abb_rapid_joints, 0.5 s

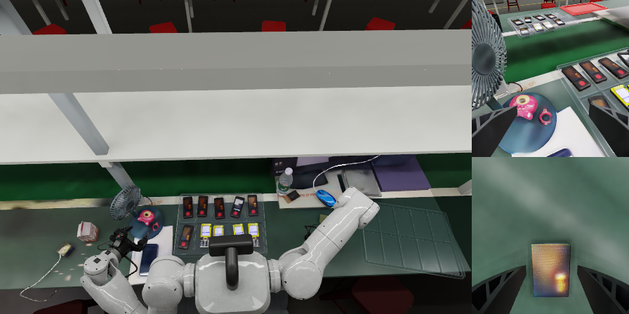R joints 30 -44 -115 -116 93 -2 -6, 157 -418 28, 0 0 -100, 58 -81 0, 55. L joints 121 -79 -153 -120 2 28 -83, 261 415 216, 76 -31 -57, -39 -92 -1, 90. Camera -135 3 1391, 55 -4 -83, -6 -100 1
T_ROB_R: MoveAbsJ [29.9,-43.5,-115.4,-115.6,92.9,-1.9,-5.6], vmax, fine, tool0;
T_ROB_R: g_MoveTo 55.4;
T_ROB_L: MoveAbsJ [121.4,-79.0,-152.9,-119.9,1.7,28.0,-82.6], vmax, fine, tool0;
T_ROB_L: g_MoveTo 89.8;

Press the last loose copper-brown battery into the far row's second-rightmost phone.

T_ROB_R: MoveAbsJ [26.6,-42.2,-112.8,-113.6,92.6,-1.7,-6.2], vmax, fine, tool0;
T_ROB_R: g_MoveTo 53.4;
